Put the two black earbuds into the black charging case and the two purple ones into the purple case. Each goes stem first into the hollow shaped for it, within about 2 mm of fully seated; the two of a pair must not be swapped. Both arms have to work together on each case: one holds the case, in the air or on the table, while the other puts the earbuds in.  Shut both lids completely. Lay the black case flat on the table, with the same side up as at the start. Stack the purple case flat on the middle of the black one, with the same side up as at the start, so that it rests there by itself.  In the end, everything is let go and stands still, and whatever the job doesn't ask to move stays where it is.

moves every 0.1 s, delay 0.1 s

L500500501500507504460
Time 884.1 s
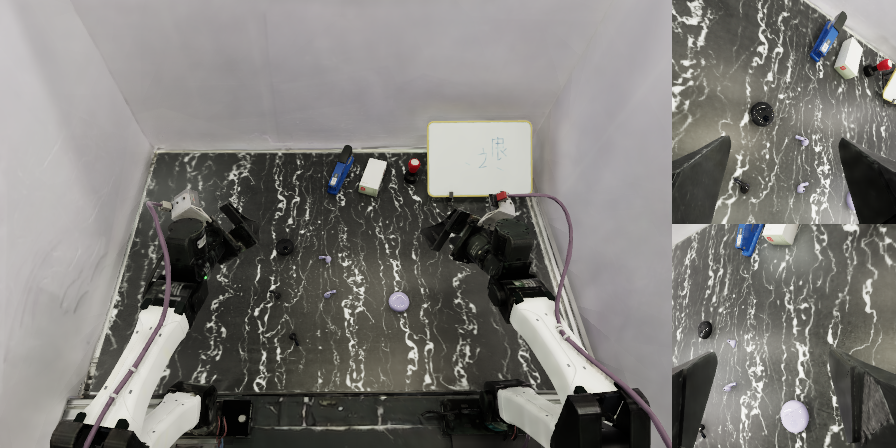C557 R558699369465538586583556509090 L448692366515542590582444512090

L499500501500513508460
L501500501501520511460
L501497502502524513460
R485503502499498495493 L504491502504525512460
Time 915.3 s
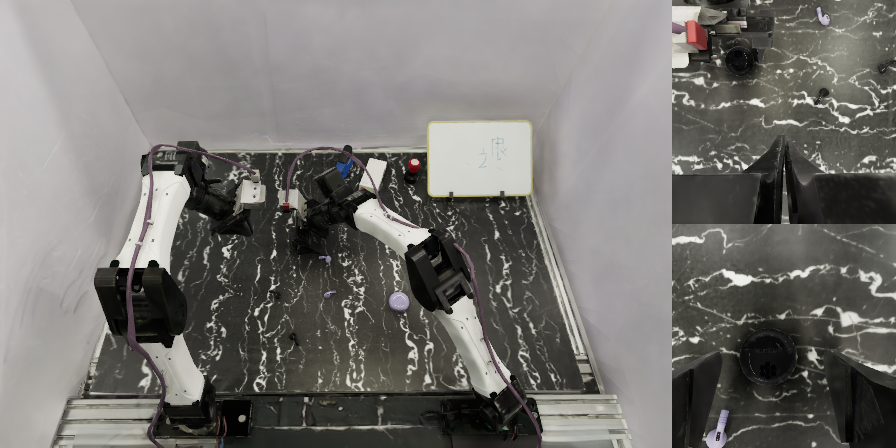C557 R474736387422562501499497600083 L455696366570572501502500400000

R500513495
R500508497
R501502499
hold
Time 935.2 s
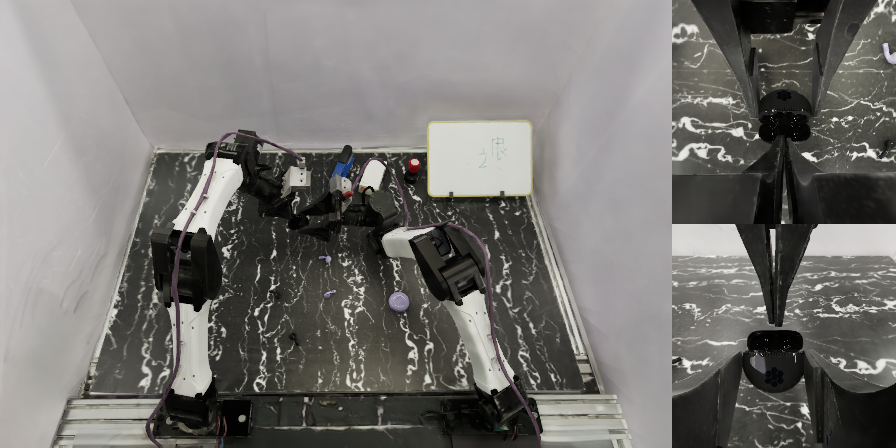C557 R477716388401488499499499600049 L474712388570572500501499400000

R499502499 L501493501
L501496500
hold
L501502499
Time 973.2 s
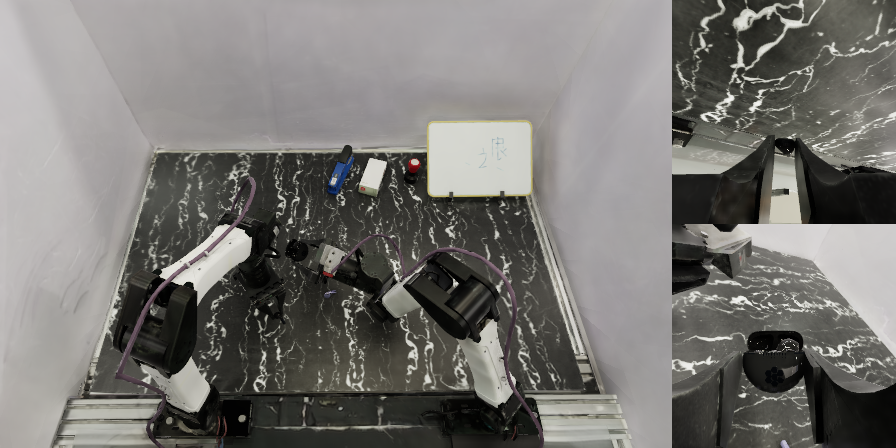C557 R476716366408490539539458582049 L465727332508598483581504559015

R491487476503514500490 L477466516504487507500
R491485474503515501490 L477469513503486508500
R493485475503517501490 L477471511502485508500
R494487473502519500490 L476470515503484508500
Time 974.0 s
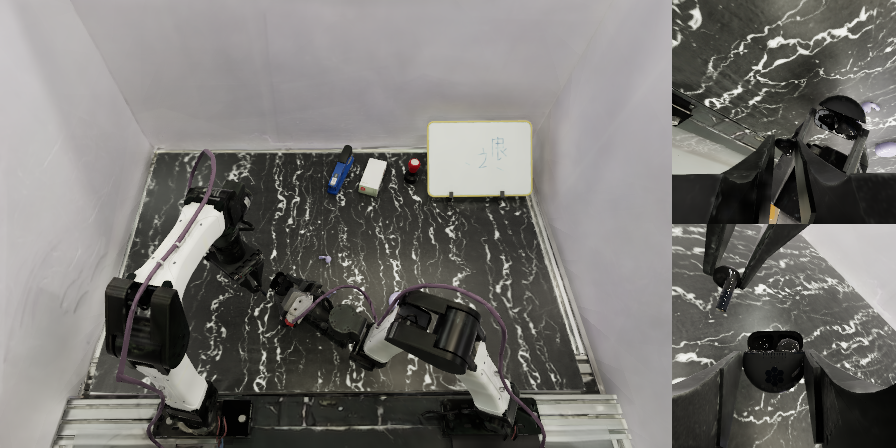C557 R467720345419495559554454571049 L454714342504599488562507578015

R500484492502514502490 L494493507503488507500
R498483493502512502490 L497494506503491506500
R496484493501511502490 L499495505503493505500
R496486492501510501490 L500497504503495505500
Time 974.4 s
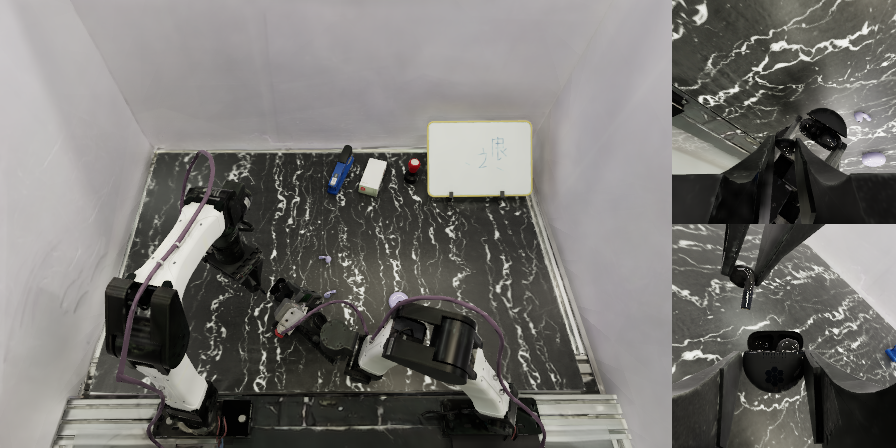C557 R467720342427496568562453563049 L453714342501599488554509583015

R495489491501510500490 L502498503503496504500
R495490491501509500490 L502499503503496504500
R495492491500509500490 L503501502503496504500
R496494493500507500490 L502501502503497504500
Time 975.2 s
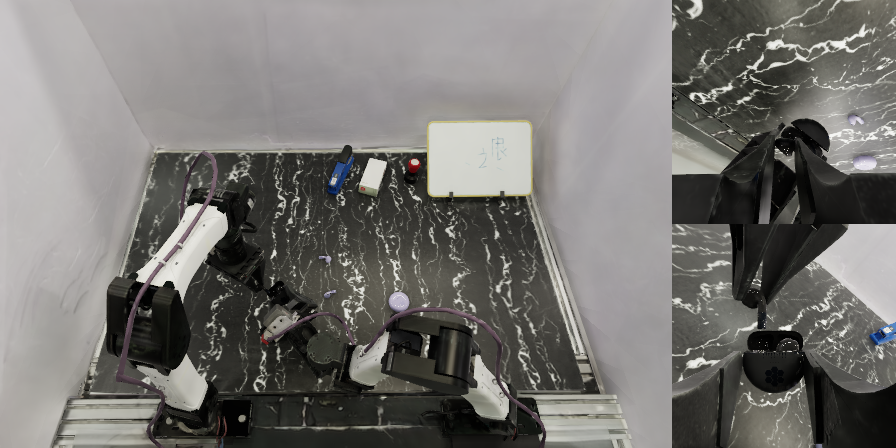C557 R466718339437495577570453554049 L455715342501599489550509586015

R496497496 L498498501502499504500
R495497496 L498498501502499503500
R497498497 L498498501
R498499498 L499498501
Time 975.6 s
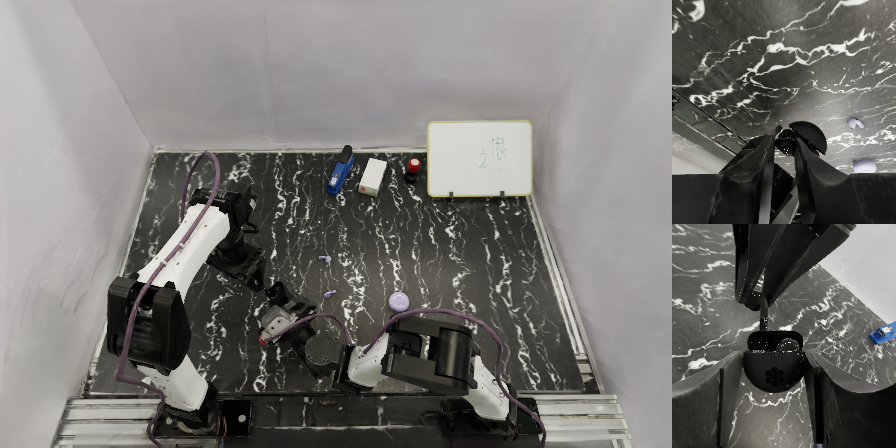C557 R466717339437495578570453554049 L455715343498599489550510586015

L500497501
L500498500
hold
hold
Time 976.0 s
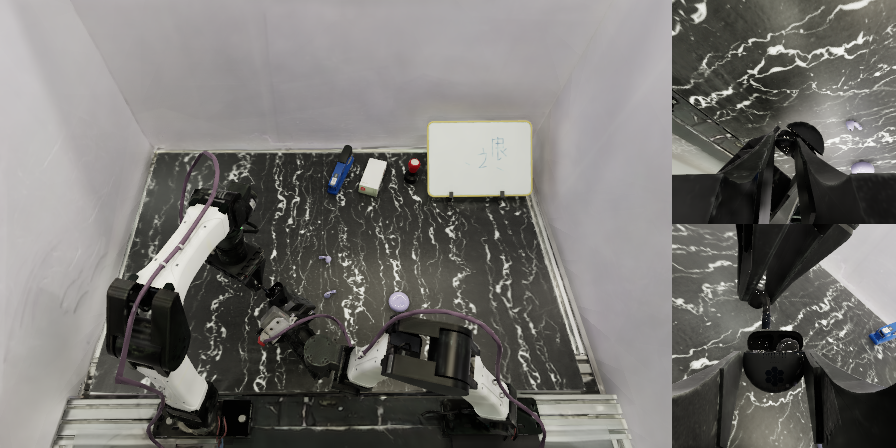C557 R465717338437495578570452554049 L454715343497600490549510587015

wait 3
L502503499500499499500
L503506499500498498500
L505508497
L507508496
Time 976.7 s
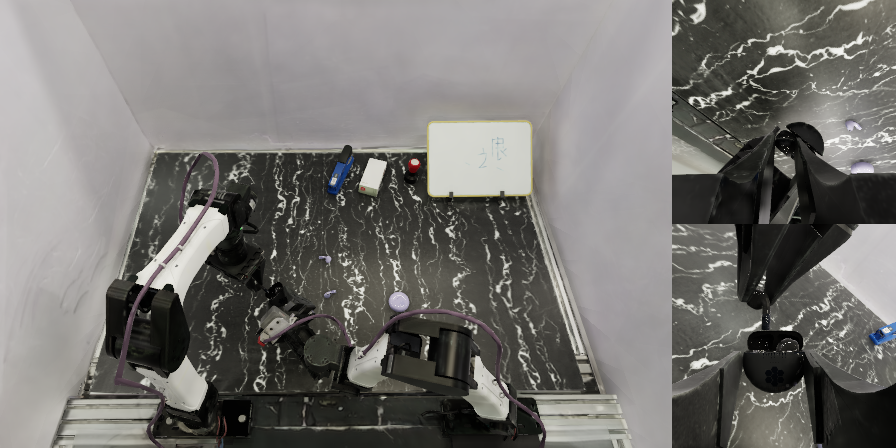C557 R465717338437495578570452554049 L454715342497600491549509587015

L507506498
L508504498
L507504498
L507505497
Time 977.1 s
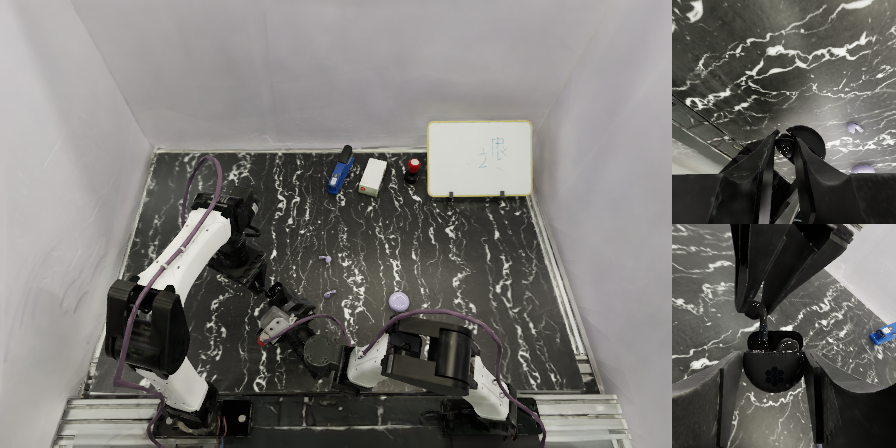C557 R465717338437495578570452554049 L455717342497600491548509587015

L507505497
L506504498
L506504498
L505503498
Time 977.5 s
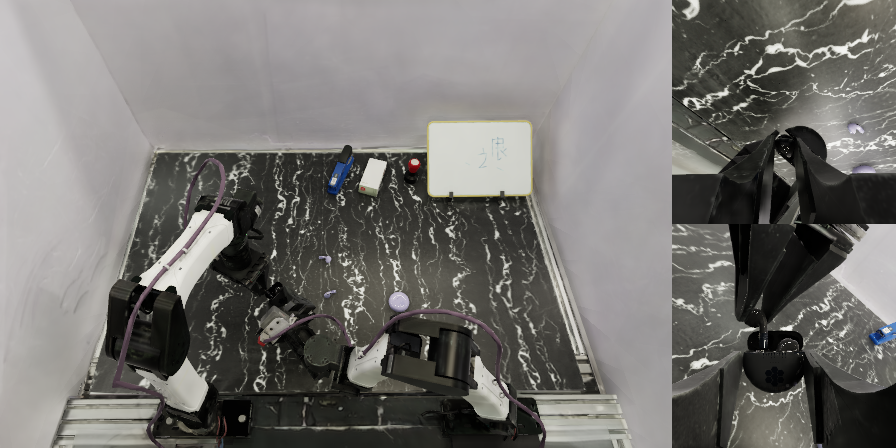C557 R465717338437495578570452554049 L456718341497600491548509587015

L505503497
L504502498
L504502498
L503502498
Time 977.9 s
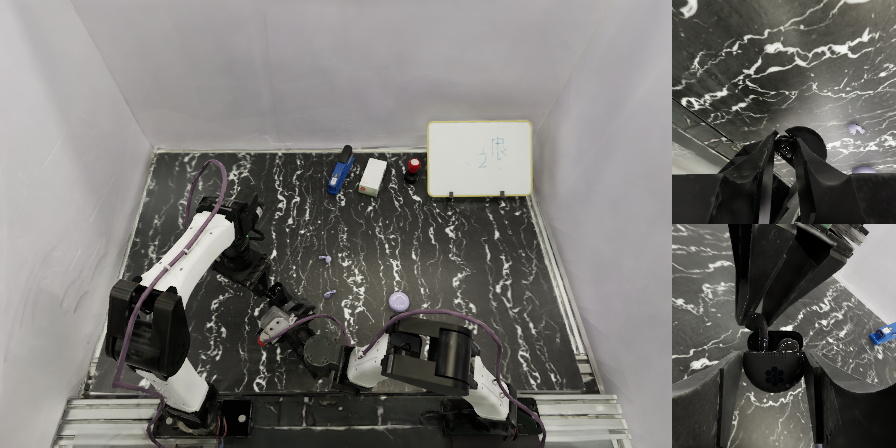C557 R465717338437495578570452554049 L457718341497600491548509587015

L503502498
L503501498
L503500499
L502500500
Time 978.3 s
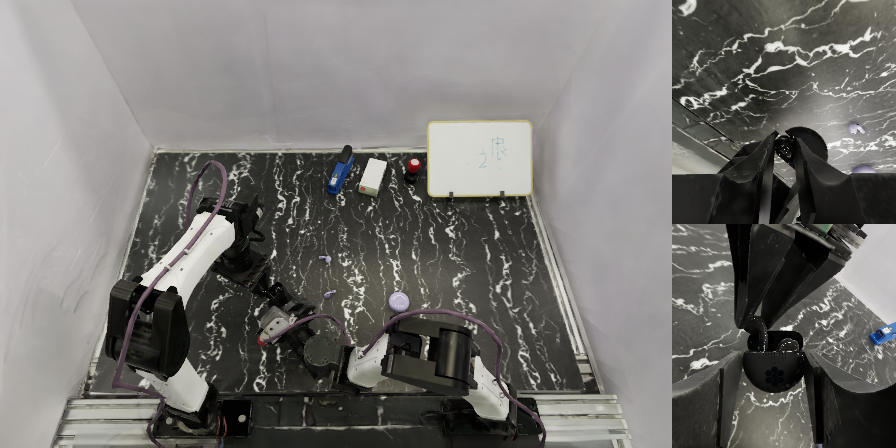C557 R465717338437495578570452554049 L457719341498600491548509587015

hold
hold
hold
hold
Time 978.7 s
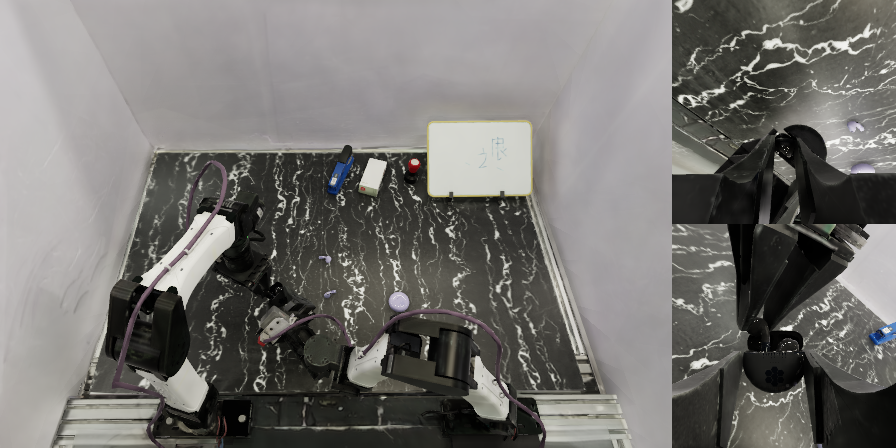C557 R465717338437495578570452554049 L458719341499600491548509588015

L501499499
L502497498
L503496498
L504496498
L504496498
L503497498
L502498498
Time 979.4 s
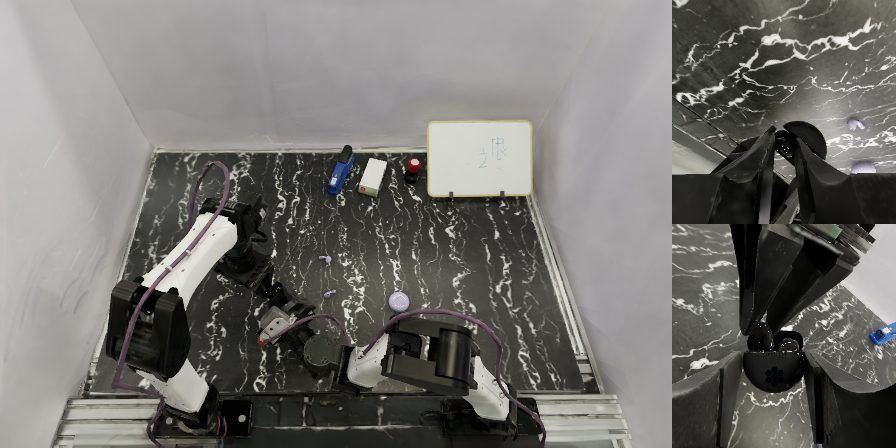C557 R465717338437495578570452554049 L459718340499600491548508587015

L502499498
L503500497499499501500
L503502496498498501500
L503503495496496502500
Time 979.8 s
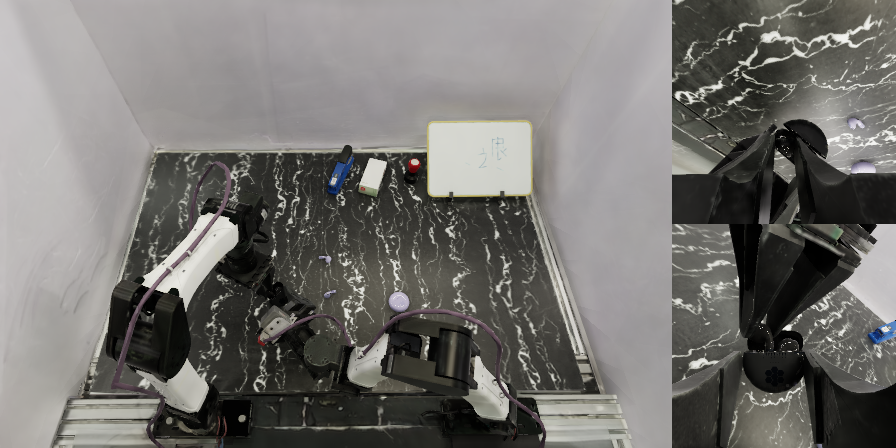C557 R466717339438495578570452553049 L460718340499600491548508588015

L502504495495495503500
L502505495495496503500
L503505495496498502500
L503505496496499502500
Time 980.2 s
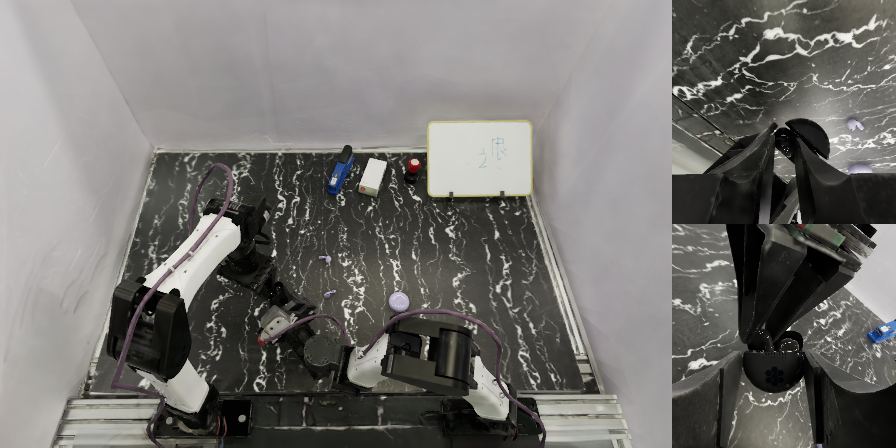C557 R466717339438495578570452553049 L460719339498599490544510589015

L502505497496499501500
L502505497496500501500
L501505497496500501500
L501505497496500501500
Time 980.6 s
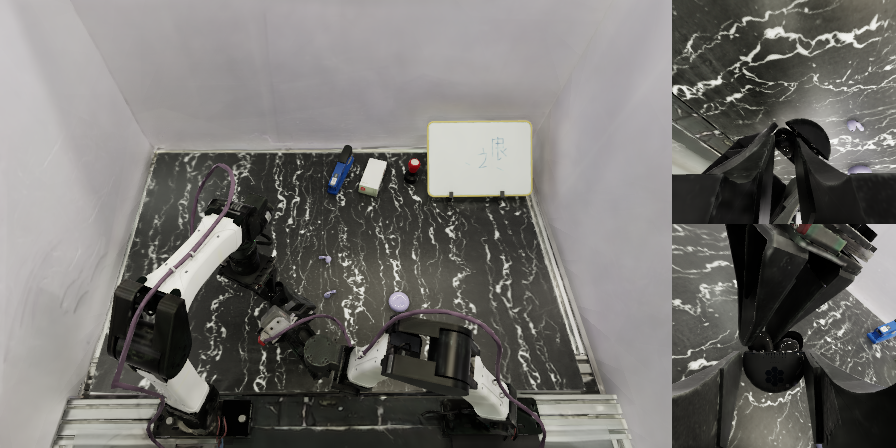C557 R466717339438495578570452553049 L461719339497599490544510589015

L501504498497500500500
L500502499
hold
hold
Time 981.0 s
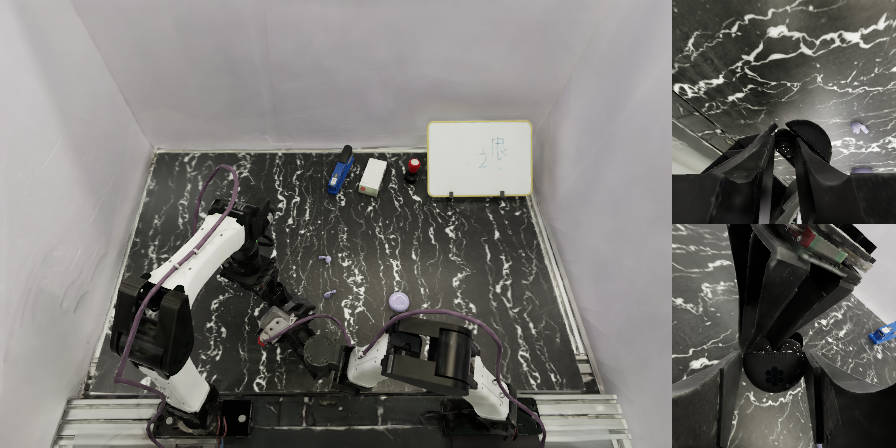C557 R466717338437496578570452553049 L461720339497599487544513589015

hold
L499499500499500500514
L498499501499499500506
L498498501
L499497504
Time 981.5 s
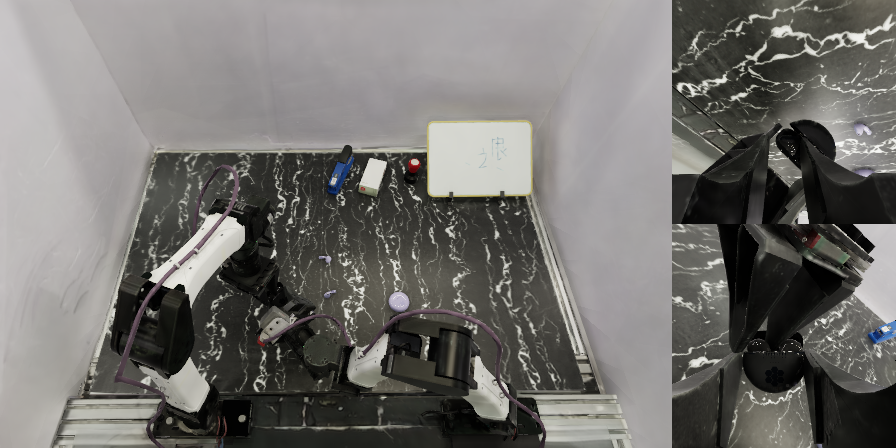C557 R466718338437496578569452553049 L461720338496599486544514589023

R501498501 L496494505
R501498501 L494492506
R501498501 L490487508
R501499502 L485484510
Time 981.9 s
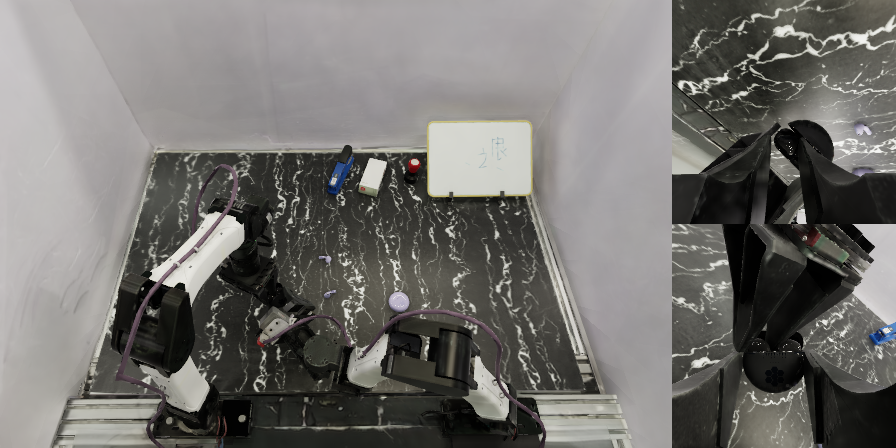C557 R465717338437496577569452554049 L460720338497599484543515589022

R505498505497495503490 L483475515502496496500
R508496508493488506490 L482468517501491492500
R513493511490482508490 L487460519501488487500
R519487516488480510490 L494456519501488483500
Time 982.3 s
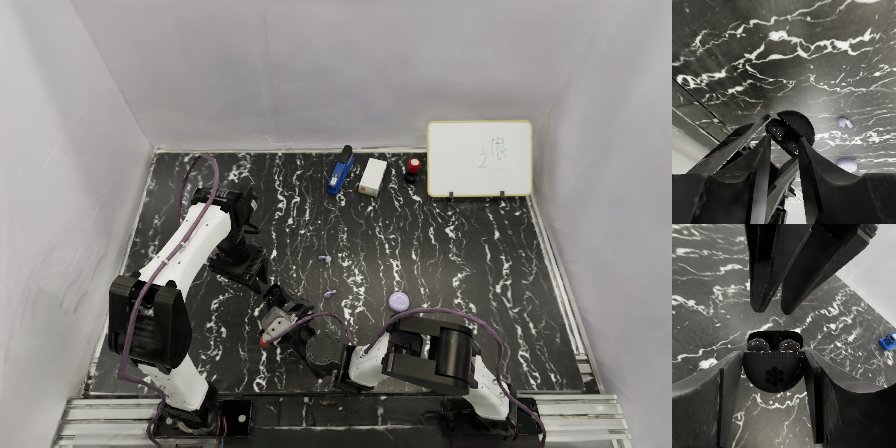C557 R465718338432496573566455560049 L456713343503599486536512593022

R513483510491484509490 L500467511500493486500
R510484506490482509490 L508479512499495484500
R511489503489479508490 L514489515498496482500
R516491506487476508490 L518505519499496479500
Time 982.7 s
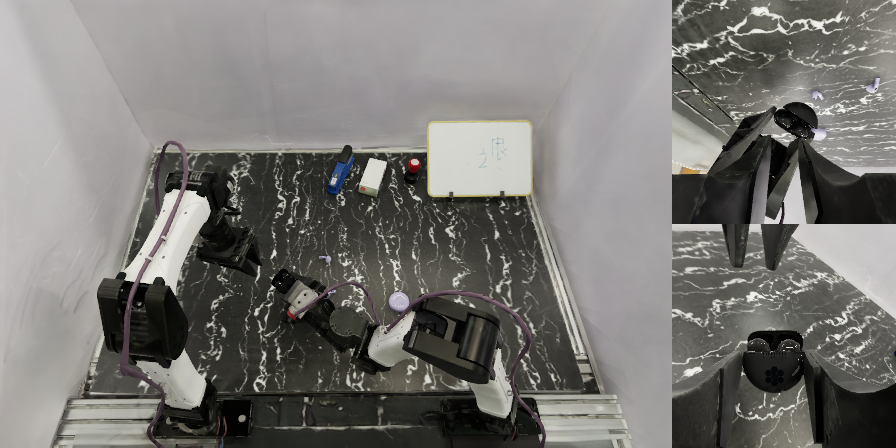C557 R470713344423494563561467572049 L456705348518598487526508596022

R521488512486477508490 L520518522501497478500
R515490506489481507490 L517517517503499483500
R511493499488479506490 L517521514504500485478
R510496496487477506490 L516520514506500486478
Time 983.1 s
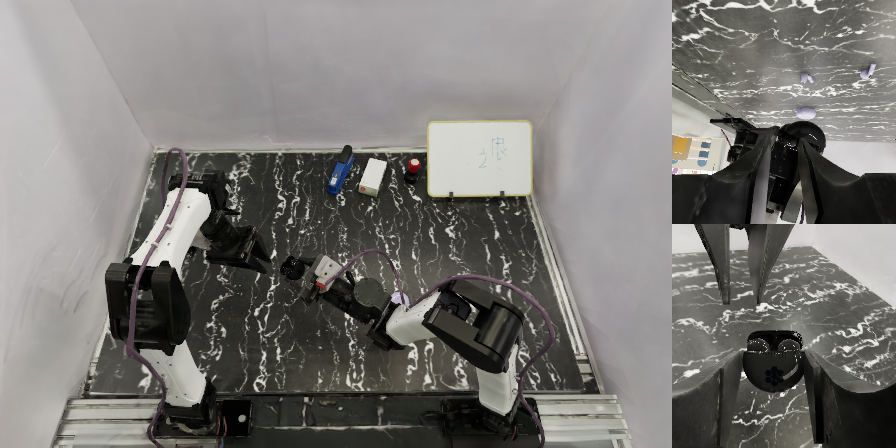C557 R475708351414492550551480584049 L460710351535592483523509597018

R512496497486475507490 L516519511506501488486
R515494502486475509490 L516518509506502489500
R508493498489481507490 L516514508506503492500
R500494492493486505490 L516512505506503494500
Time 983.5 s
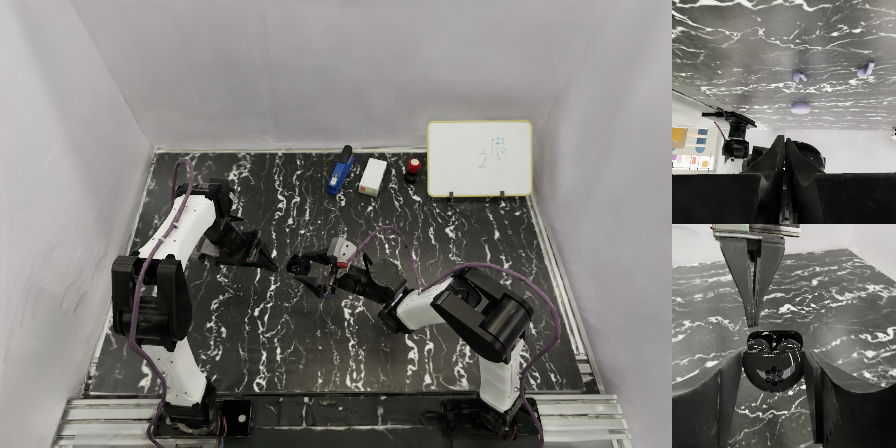C557 R479707353406490533534493594049 L464716353543589484522506597000

R497500490495491502490 L514510504505502496500
R498503493497495500490 L511507503505502497500
R499504498497498500490 L509506503504501498500
R499505500 L508505503503500498500
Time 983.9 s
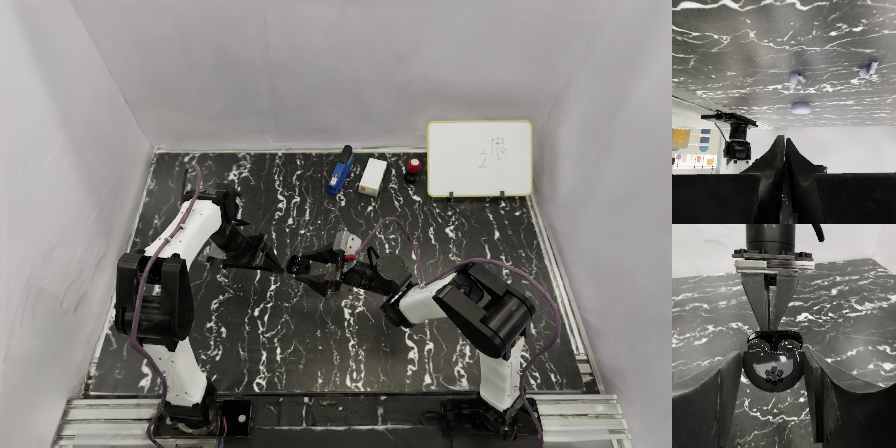C557 R479705351404488525525497597049 L467719353545588485525503597000

R500505501 L509506502503500498500
R500504502 L510506502503500498500
R500502502 L510507502
L508504502
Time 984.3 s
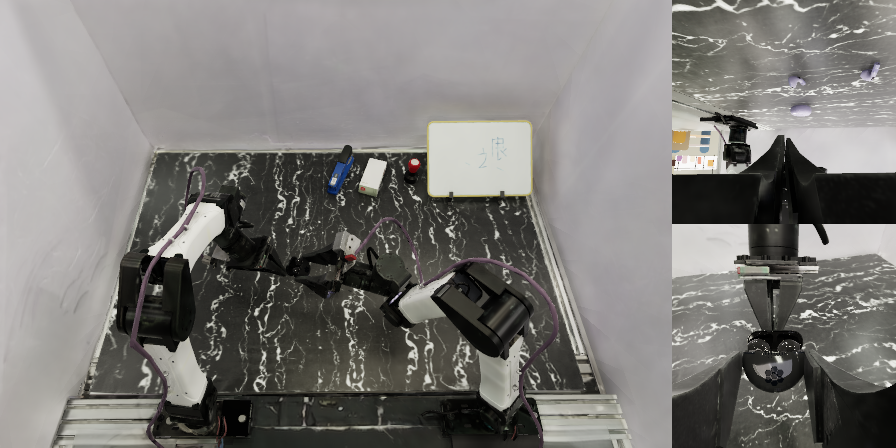C557 R479706351404488524524499597049 L469721352545588486525503597000

L505502503
L503500503
L503499503
L503499502
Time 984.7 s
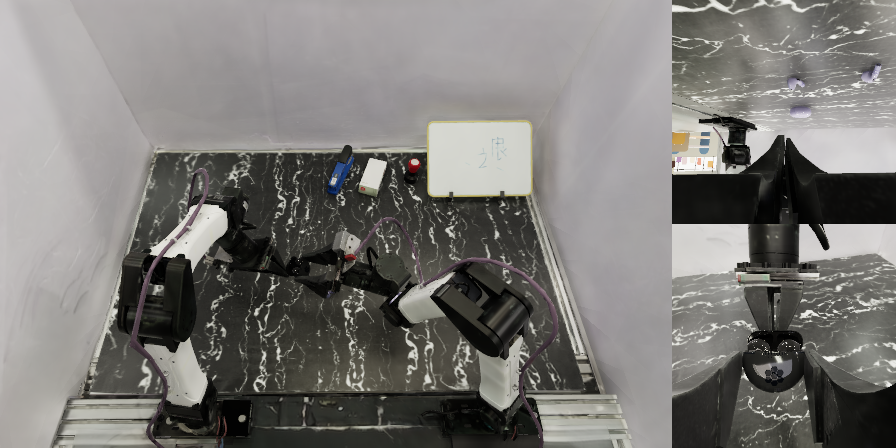C557 R479706351404488524524499597049 L470722352545588486525502597000

L503499502
L502499502
L502498502
L501498501
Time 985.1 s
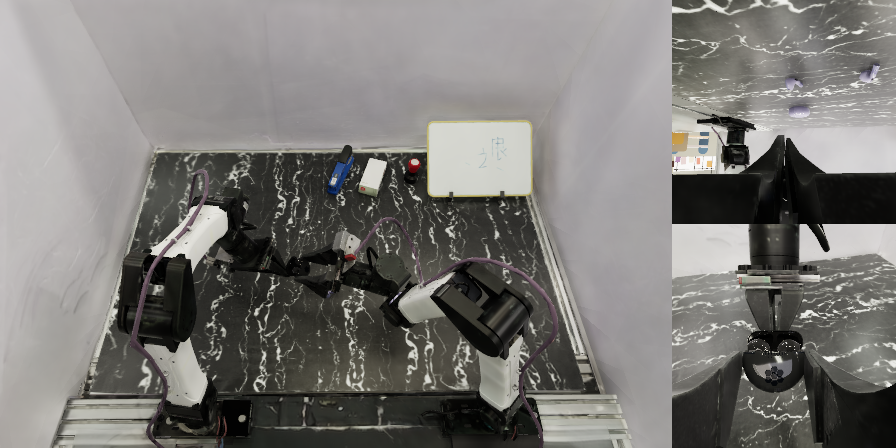C557 R479706351404488524524499597049 L470722353546588487525501597000

L501498500
L500498500
L500498500
L500497500
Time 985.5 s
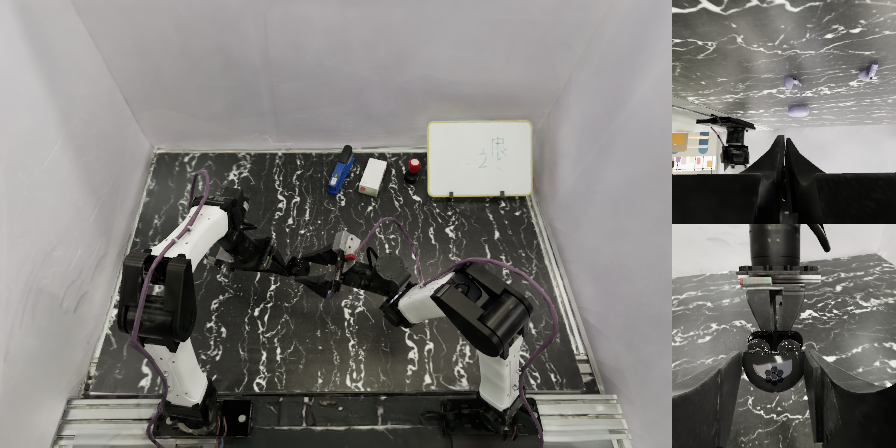C557 R479706351404488524524499597049 L471722353547587488525501597000

L500498500
L501496499
L502494499
L503492499
L502492499
L501491500500499501500
L499489500
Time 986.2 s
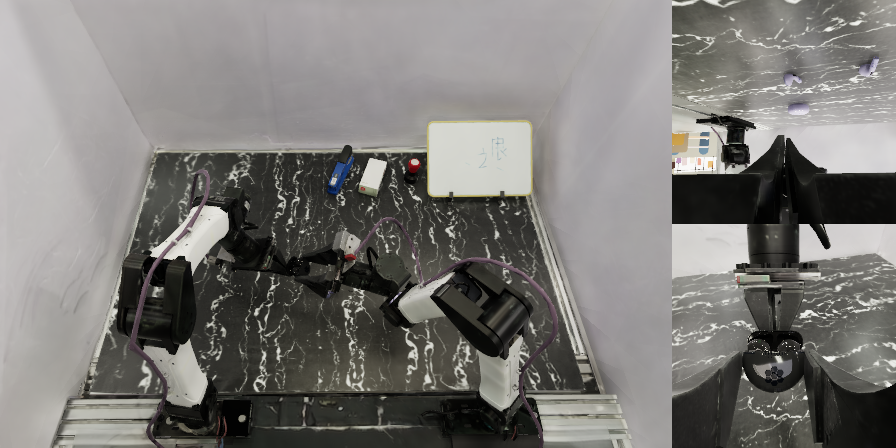C557 R479706351404488524525499597049 L472721353547588488525500597000

L498487501
L498485502
L499484503
L499484503
